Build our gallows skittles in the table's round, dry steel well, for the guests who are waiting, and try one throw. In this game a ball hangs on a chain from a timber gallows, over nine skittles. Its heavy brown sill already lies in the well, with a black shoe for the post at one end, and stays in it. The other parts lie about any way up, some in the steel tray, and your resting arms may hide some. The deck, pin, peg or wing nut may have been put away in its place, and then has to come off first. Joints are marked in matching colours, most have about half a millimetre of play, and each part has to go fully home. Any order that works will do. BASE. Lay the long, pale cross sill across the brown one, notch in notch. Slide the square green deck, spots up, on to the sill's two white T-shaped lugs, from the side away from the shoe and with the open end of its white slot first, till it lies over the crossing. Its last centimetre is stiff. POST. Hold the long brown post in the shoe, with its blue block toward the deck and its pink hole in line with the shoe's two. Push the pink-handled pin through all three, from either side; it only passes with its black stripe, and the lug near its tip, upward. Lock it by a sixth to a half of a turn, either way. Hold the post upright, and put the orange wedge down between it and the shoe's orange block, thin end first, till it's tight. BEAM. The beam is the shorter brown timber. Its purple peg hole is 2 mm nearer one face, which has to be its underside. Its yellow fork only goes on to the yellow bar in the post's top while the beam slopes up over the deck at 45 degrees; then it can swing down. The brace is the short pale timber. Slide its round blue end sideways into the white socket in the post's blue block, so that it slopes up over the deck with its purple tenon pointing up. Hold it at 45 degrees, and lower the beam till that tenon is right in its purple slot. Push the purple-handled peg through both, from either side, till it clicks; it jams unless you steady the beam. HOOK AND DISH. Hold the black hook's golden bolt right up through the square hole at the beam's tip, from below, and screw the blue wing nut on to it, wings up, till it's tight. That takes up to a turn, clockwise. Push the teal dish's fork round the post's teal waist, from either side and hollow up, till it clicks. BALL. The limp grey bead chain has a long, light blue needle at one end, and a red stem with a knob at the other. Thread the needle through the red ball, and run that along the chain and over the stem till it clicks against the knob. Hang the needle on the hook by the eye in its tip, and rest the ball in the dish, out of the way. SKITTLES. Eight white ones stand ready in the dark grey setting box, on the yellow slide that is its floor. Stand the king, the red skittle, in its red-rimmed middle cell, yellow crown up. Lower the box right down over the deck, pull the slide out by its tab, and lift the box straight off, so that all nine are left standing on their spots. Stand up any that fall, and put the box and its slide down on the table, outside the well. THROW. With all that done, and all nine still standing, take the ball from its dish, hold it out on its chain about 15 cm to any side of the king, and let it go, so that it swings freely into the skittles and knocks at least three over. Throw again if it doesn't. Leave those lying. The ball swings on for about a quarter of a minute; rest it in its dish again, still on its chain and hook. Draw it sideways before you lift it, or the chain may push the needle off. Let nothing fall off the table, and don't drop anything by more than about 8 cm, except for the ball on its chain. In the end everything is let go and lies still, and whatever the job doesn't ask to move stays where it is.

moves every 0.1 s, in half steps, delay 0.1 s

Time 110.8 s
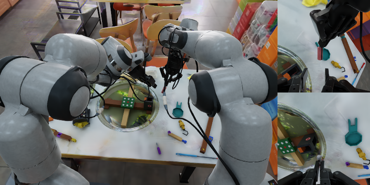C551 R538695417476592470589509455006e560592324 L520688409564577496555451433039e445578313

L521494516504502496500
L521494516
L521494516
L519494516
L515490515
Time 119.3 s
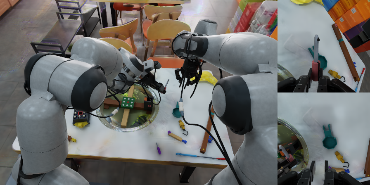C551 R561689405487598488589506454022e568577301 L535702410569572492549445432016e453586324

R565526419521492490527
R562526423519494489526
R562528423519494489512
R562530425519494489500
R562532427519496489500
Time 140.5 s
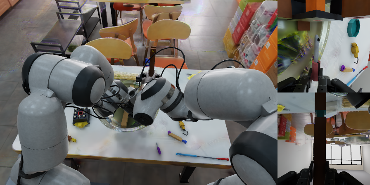C551 R516663414514527595401499514025e563572279 L511732382566573480572432488016e450588328

R506490506
R504496504
hold
hold
hold
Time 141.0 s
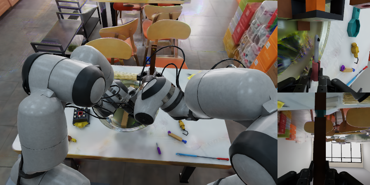C551 R517662415514526596401499515025e563572279 L511732382566573480572432488016e450588328

hold
R498504496
R497508492
R497514492
R499520492
R502520494
R504516494
R504510494
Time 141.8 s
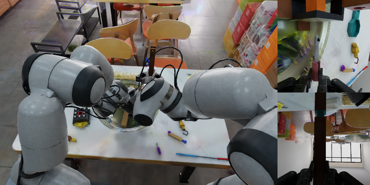C551 R516664415514526596401499514025e562572280 L511732382566573480572432488016e450588328

R505504492
R503502492
R503502492
R503500492
R502500494
R502500494
R502498494
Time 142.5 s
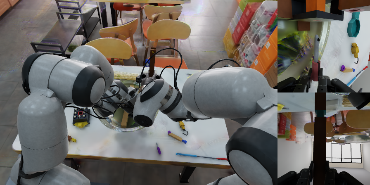C551 R517665415514526596401499515025e562572281 L511732382566573480572432488016e450588328

R500496496
R500496496
R500494498
R500494498
R502494498
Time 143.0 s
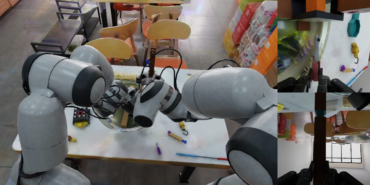C551 R516665414514526596401500515025e562572281 L511732382566573480572432488016e450588328

R502494498
R502496498
R502498498
hold
hold
hold
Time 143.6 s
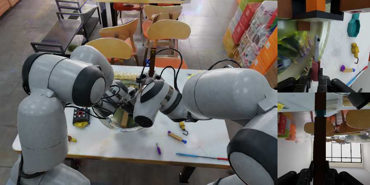C551 R517665414514525596401500515025e562572280 L511732382566573480572432488016e450588328

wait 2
R500506500
R500510498
R500510500
R500508500
R500504502
R500504504
R500502504
R500502504
R500504504
R500504504
R500504502
R498504502
R498510502
R498516504
R498516504
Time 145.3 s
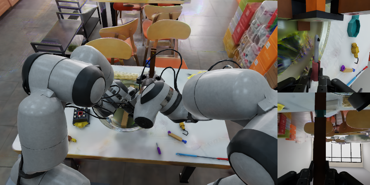C551 R517666414514525596401499514025e562572280 L511732382566573480572432488016e450588328

R498516504
R498512504
R498508504
R498506504
R498506504
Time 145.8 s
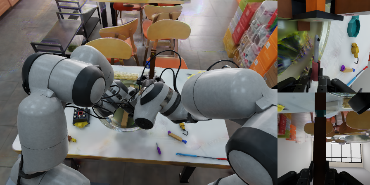C551 R517667414514525596401499515025e562572281 L511732382566573480572432488016e450588328

R498506504
R498504504
R498502504
R498500504
R498498504
R498496504
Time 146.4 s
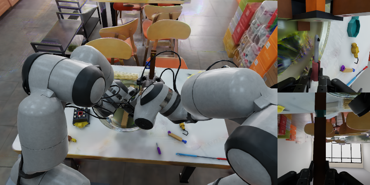C551 R517668414514526596401500515025e561572282 L511732382566573480572432488016e450588328

R496498504
R496498506
R498500504
hold
hold
hold
